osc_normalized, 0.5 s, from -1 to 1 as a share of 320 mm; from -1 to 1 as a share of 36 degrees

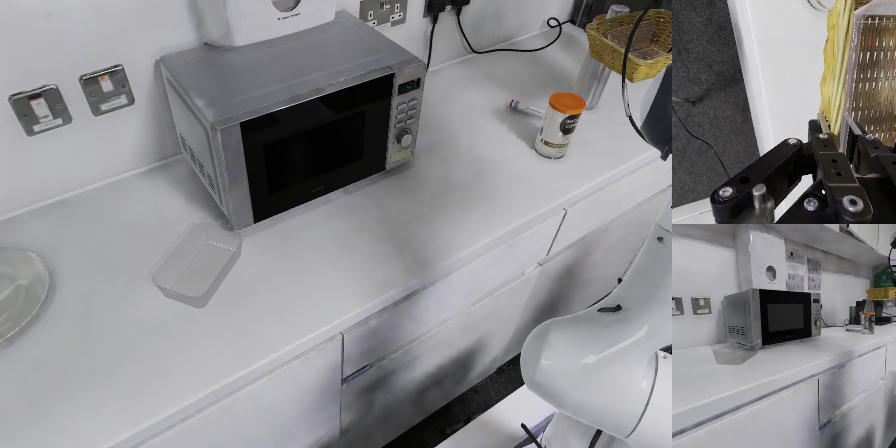R 392 -628 252, 28 -4 -96, 95 -13 29, 14. Camera -54 444 741, 59 -38 -71, -53 -85 0

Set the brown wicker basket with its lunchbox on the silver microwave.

[0.081, 0.413, 0.149, 0.004, 0.000, 0.107, 1.00]
